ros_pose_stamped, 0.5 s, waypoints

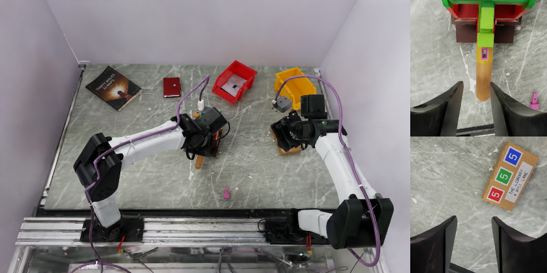R 280 -276 150, 51 23 -83, 57 -81 13, 49. L 257 24 110, 48 -9 -87, -23 -97 -2, 37. Camera -200 28 953, 52 -3 -85, 0 -100 3
right_pose: {position: {x: 0.2800, y: -0.2761, z: 0.1503}, orientation: {x: -0.907, y: -0.304, z: -0.291, w: 0.026}}
right_gripper: {position: 0.0490}
left_pose: {position: {x: 0.2569, y: 0.0239, z: 0.1100}, orientation: {x: 0.961, y: -0.114, z: 0.251, w: 0.019}}
left_gripper: {position: 0.0373}

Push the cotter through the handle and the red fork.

right_pose: {position: {x: 0.2509, y: -0.2522, z: 0.1390}, orientation: {x: -0.853, y: -0.452, z: -0.259, w: 0.021}}
right_gripper: {position: 0.0489}
left_pose: {position: {x: 0.2595, y: 0.1065, z: 0.1477}, orientation: {x: 0.956, y: -0.113, z: 0.268, w: 0.030}}
left_gripper: {position: 0.0383}
